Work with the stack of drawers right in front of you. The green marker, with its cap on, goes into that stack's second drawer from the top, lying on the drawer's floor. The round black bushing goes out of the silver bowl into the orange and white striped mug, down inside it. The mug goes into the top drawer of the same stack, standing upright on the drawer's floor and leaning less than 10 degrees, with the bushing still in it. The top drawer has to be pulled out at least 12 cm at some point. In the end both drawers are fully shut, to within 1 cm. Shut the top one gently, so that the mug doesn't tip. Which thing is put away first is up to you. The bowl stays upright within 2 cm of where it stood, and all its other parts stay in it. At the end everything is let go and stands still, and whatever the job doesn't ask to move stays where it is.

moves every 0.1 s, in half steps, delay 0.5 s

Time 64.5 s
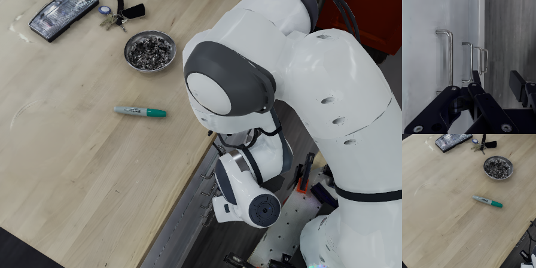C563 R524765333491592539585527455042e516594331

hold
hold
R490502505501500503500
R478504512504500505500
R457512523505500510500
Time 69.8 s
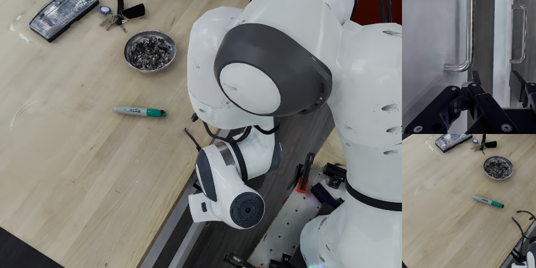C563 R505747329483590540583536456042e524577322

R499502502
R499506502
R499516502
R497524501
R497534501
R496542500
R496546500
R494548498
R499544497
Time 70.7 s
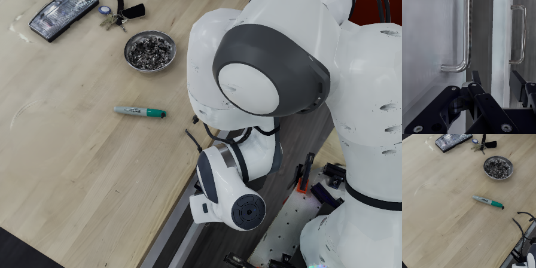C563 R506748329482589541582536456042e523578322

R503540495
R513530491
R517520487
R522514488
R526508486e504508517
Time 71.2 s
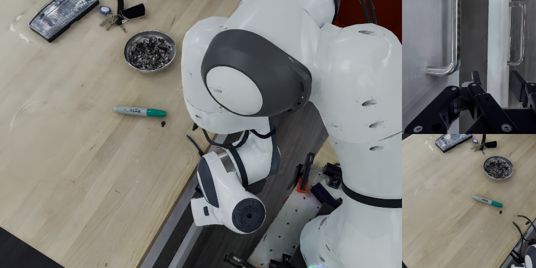C563 R506754329482589541582536457042e520583324

R549504479493502481500e503500507
R572502472489504465500
R591498468485504448500
R604496466484504440500
R605496476484504440500
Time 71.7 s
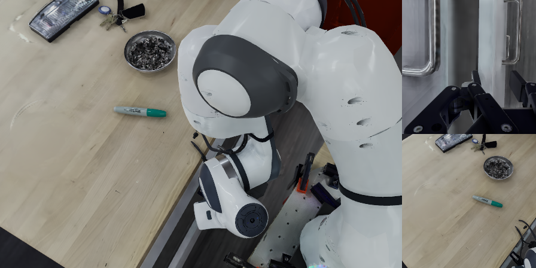C563 R507757328481589542582537457042e518586326

R600496488484502443500
R592494497487502447500
R583492503487500449500
R579492503488500452500
R577490501487498454500
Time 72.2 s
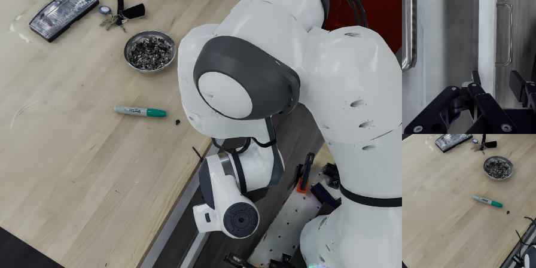C563 R517756324502593537587516454042e518585324

R580490501487498454500
R586490502487500454500
R572488505489500465500
R556486505493500477500
R535458508495502485500
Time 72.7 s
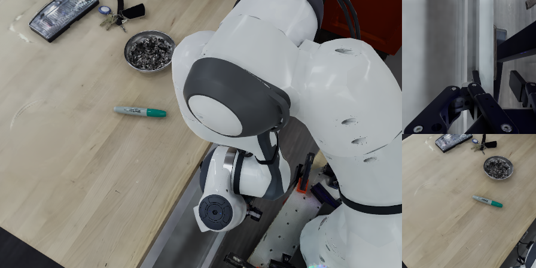C563 R530755323530590531588487454042e515585320

R519428512496502491500
R503394514503506495500
R494368510508510498500
R480348506517518503500
R464340505523526508500
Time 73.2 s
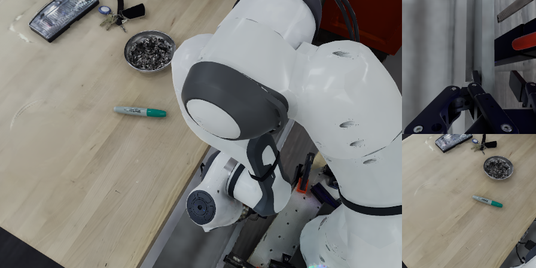C563 R538754323545585527585470456042e516583319

R453338511525532513500
R445340515525534516500
R439346525520538520500
R433352531517540522500
R425362540510542525500
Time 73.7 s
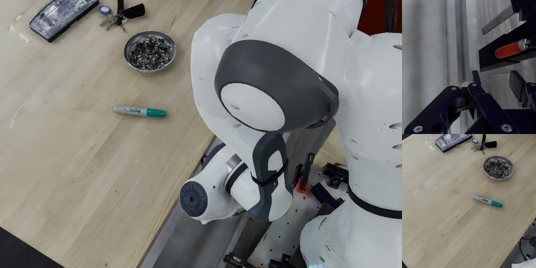C563 R537737324550582529579471446042e528570312

R417368545506542528500
R406380552501542532500
R395390554499542532500
R398410554495538530500
R401428551495534527500
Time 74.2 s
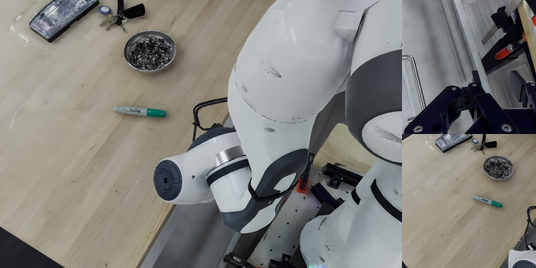C563 R526712329549582529565488425042e548555298

R410444545492528523500
R408456544492528523500
R404464543491526525500
R405470542491526522500
R400480546489526524500
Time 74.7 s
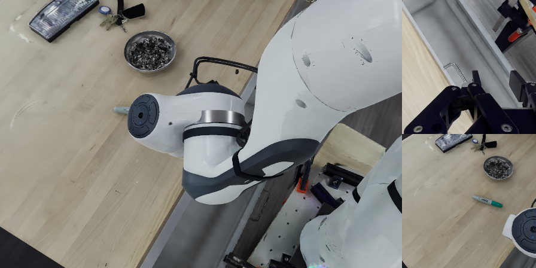C563 R511694339541589521544501410042e561551291

R395488550491526525500
R395494550491526525500
R389498553493526526500
R385500555492526528500
R385500555493526529500
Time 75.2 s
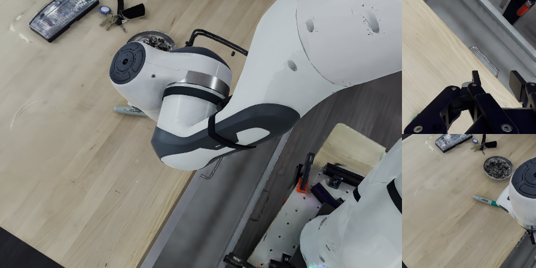C563 R498687347532594514528505404042e560551293

R384500557493526529500
R384498557495528527500
R388498554495526527500
R408498544495520523500
R417498537496516521500
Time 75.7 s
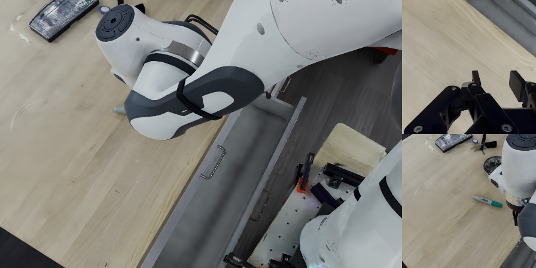C563 R483685356520598507512505401042e553553299

R425496533495514518500
R429494531498514518500
R432492528497512517500
R438494527498510515500
R443494523498510515500
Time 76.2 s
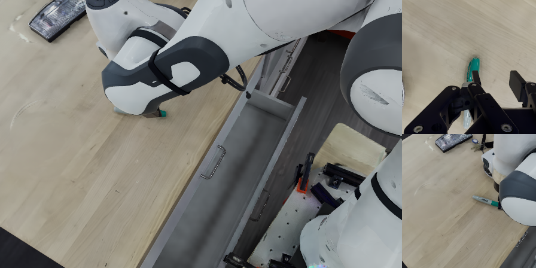C563 R471686363511599503499503400042e548556305

R446494522499508513500
R448494519499508513500
R448494519499508513500
R451494518499508513500
R455494514499506513500
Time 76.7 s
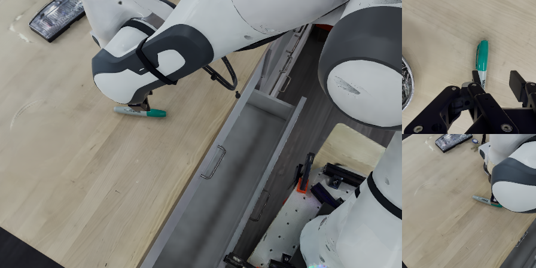C563 R465685367507600502493502400042e545558307

R462494511498504511500
R466492509498502511500
R467492507498502511500
R467492507498502511500
R472494506499500509500
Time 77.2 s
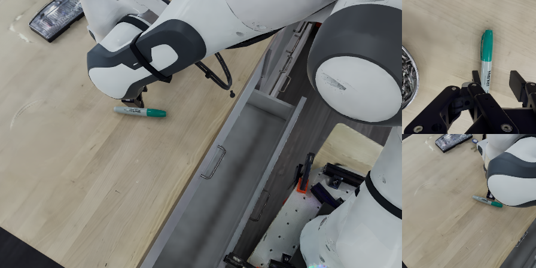C563 R462686369504600502489502401042e544559309

R481496504
R489500502
R496500500
hold
hold
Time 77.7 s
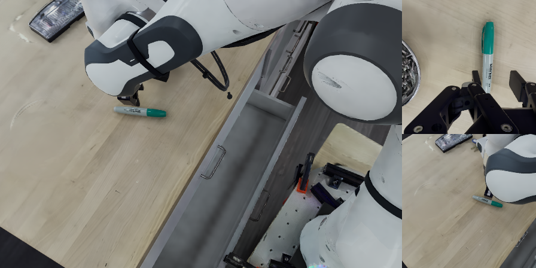C563 R459685370501600501487501401042e543559310

hold
hold
R502512497501500498492
R502524497501498498492
R504550498501498498494
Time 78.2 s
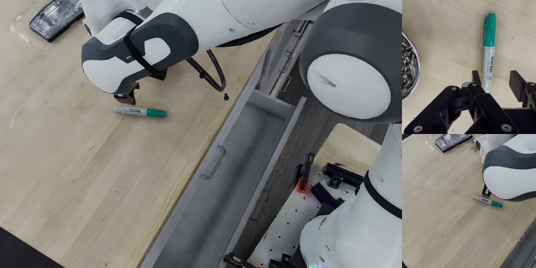C563 R458685370499600501488501401042e542560310

R506572499
R507582500501496498500
R507584500
R508574503
R508562503
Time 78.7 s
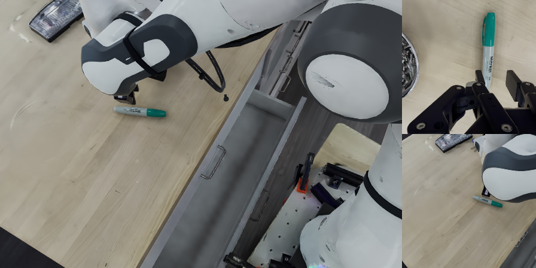C563 R457687370499600501489501401034e541561311

R510538504
R510520504
R508504505
R508498505
R508498505504498498466
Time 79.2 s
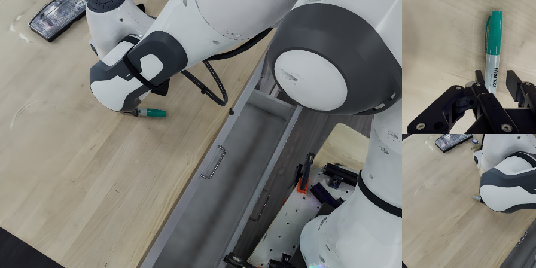C563 R457701369499600500490499401034e536565315

R508498505504498498466
R508498505504498498468
R508500503503500499478
R506466502500502500483
R506432499500502500483
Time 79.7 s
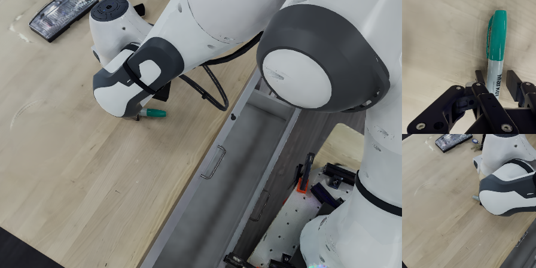C563 R457704369499600500490499401032e535566317

R505402496500502500483
R507380493
R507406488
R507438488
R507474488
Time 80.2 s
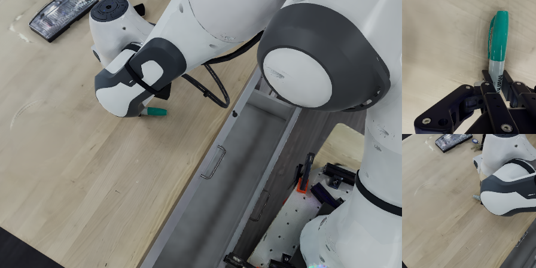C563 R457702371499600501491501400017e536565316

R507494488495502497490
R507502488495502497490
R506502487
R502500489
R501500491
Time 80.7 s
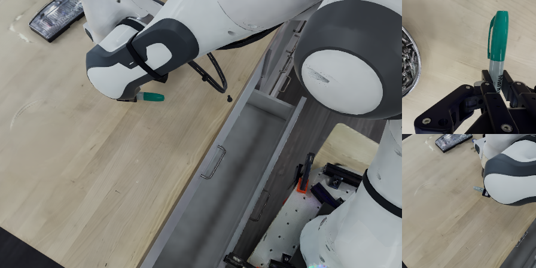C563 R457687371498600503491503400017e542560311

R499498494
hold
hold
hold
hold
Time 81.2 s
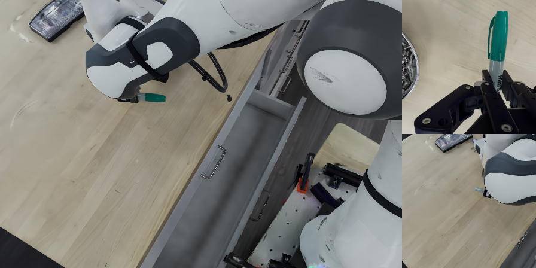C563 R458688370500600501491501400017e542560311

hold
hold
hold
hold
R522498502501506498490
R547498501503514499490
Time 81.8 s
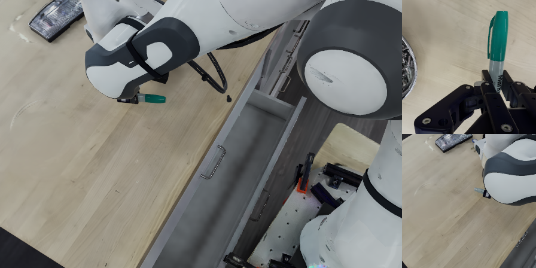C563 R458688370500600501490501400017e543560311

R576498503504522498490
R599496501507526497490
R609494503508530498490
R587494501509522501490
R587496501511522502490
R589498502512524500490
R599500504512528500490
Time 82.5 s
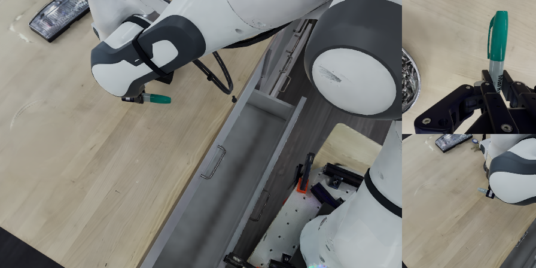C563 R467687370502600500480500402017e546558309

R584500506512522500490
R587500508512522500490
R592500508512522500490
R601502509513526499490
R582500509512520500490
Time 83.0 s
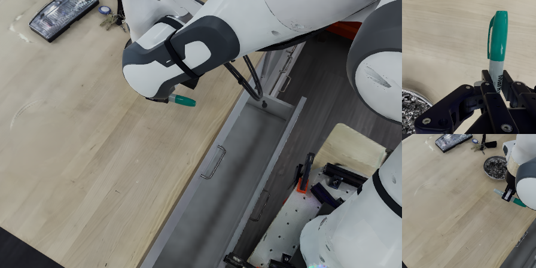C563 R481687370503600501466502406017e553554304

R583502507512520500490
R587502508512522500490
R598504510512524500490
R582504509511518502490
R582504509511520502490
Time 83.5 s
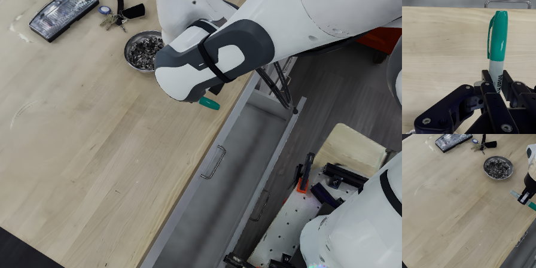C563 R496687371504600503451505413017e560552300

R585506509511522502490
R595508510512524503490
R577508509511518502490
R581512511510520504490
R582516512510522504490
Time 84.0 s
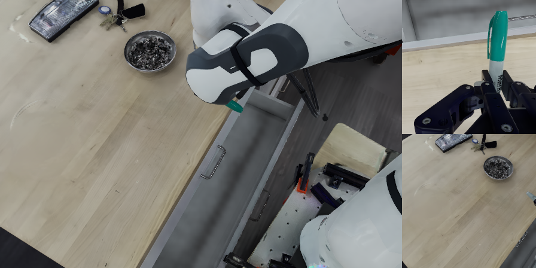C563 R510688371505600505439506421017e566550295

R590520514511526505490
R593532518511528505490
R590540522511528505490
R577542520510524504490
R567554526510524504490
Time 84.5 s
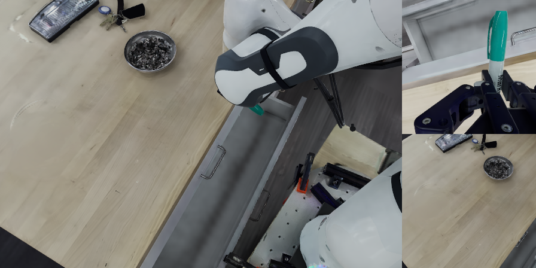C563 R527690373504600506426507433017e571550292

R559568530511526502490
R549572531509522501490
R542586534507522500490
R533594537506520502490
R530598543508520503490
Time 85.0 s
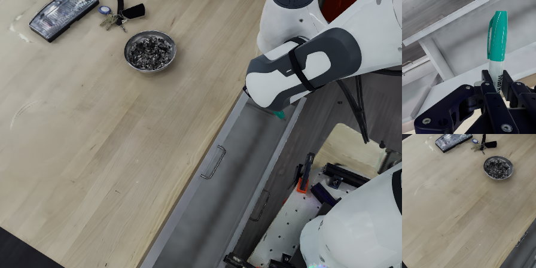C563 R541695376503600509416507447017e572550295

R524604548506520502490
R519610552507518500490
R515612552507518500490
R508592543506512499490
R503594537503508499490
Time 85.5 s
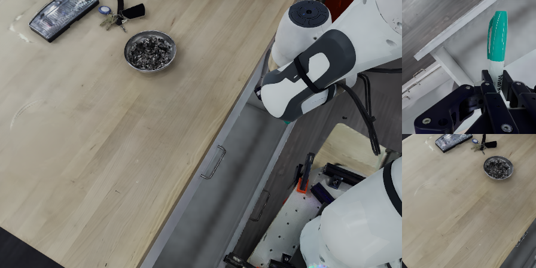C563 R549707380503599513408507461017e568553308

R498594537502508501490
R497594538501508503490
R491604532497506505490
R486612529493502507490
R485602524493500507490
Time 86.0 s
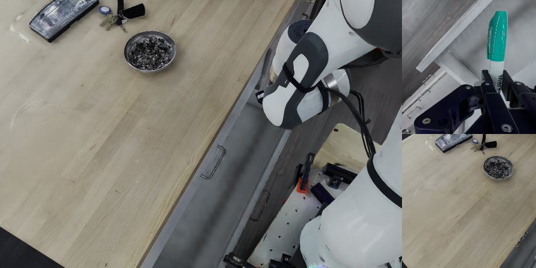C563 R552723386504599514404507473017e560562327

R480604520490498508490
R477606518487496509490
R476592516487496509490
R480598513487496509490
R482602510489496507490
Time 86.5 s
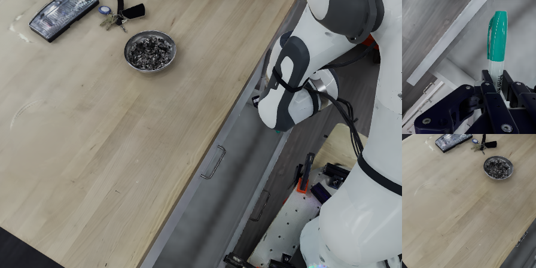C563 R551739390503600509402505478017e558575343

R487588506491496504490e510580551
R490596501493494503490
R494602498496494502490
R498604496499494502490
R501604498501494503490
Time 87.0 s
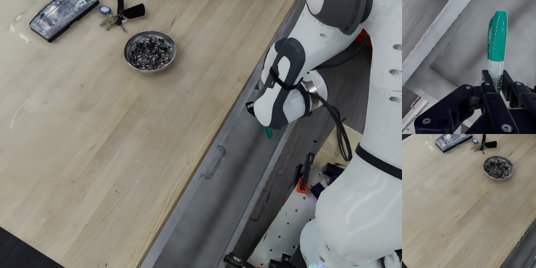C563 R548752392498600502402499479017e562587353

R501590498502494501490
R503574502502494501490
R504556505504494500490
R504544505504492500490
R505532503504492500490
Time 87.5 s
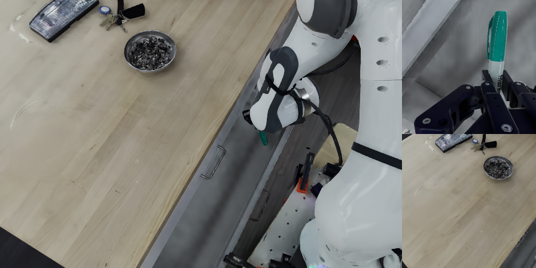C563 R547767391497600498402497479017e562599360

R506524502506492499490
R506518502506494499514
R507516500504494498513
R513474499504494498513
R518432497504492498506
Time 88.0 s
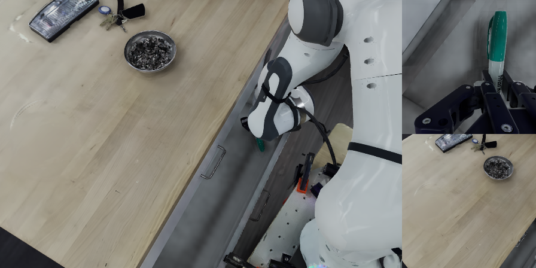C563 R546776391497600498402496480017e562608363

R520392494503494499500
R525358487501494498500
R527340479
R526334469497494498500
R521376466496494500500
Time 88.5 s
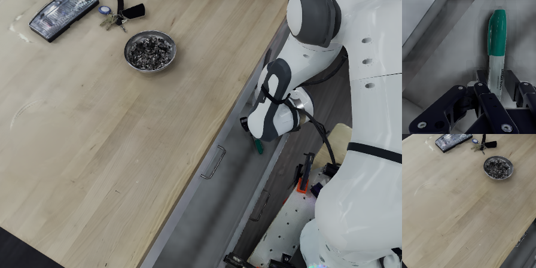C563 R546774393496600499402496479030e563604362

R515420465496494500500
R511460467496494500500e509458470
R505486470496494500500e500480486
R502496475497494501500
R500496481
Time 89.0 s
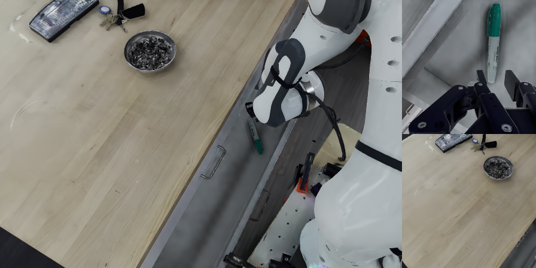C563 R549751395497600501402497479030e566589355

R501494487
R502494494
R501492498
R499494502
R499496502
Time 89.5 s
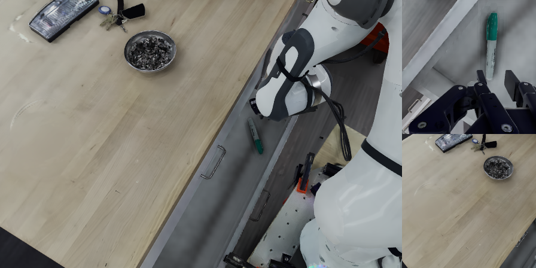C563 R550748392497600499403497477030e568582351

hold
hold
hold
hold
hold
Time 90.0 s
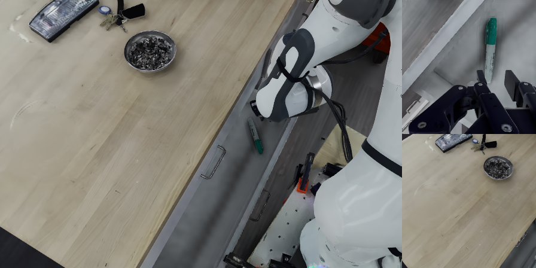C563 R551747391497600499403497476030e568582351

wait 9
R517500492498492499480
R531496484495484497480
R559490471493472496482
R581482461490464494492
R583478463490466494500
R589470460490462494500
R592466456489458491500
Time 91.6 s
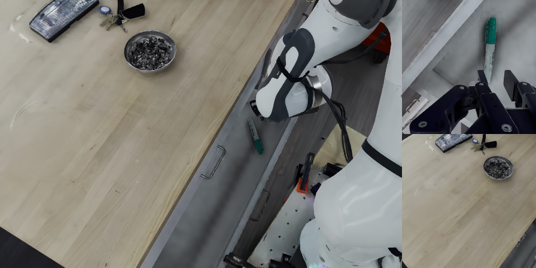C563 R551747390497600499404497472014e570581350

R580466460491462492500
R581472459491460492500
R583478458489458491500
R565506468491468492500
R546534479494478494500
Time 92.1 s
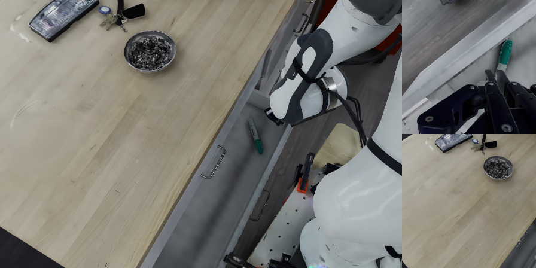C563 R563746384499600494411497455010e575579349

R525558490496488495500
R511580498497492498500
R496570510499494497500
R488554519
R484534525
